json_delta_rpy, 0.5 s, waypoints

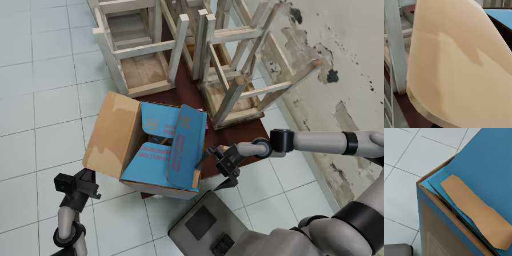R 340 -46 433, 11 84 -53, 99 -6 10, 89. L 601 183 453, 55 -82 -17, -83 -56 1, 0. Base. Camera 345 99 1068, 22 -32 -92, -68 -72 9

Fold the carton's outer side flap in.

{"right": {"position": {"x": 10.4, "y": 21.7, "z": 28.5}, "rotation": {"roll": -3.2, "pitch": 11.8, "yaw": -6.8}, "grip": 1.00}, "left": {"position": {"x": -67.6, "y": -55.0, "z": 56.8}, "rotation": {"roll": 12.9, "pitch": 7.8, "yaw": 0.9}}}
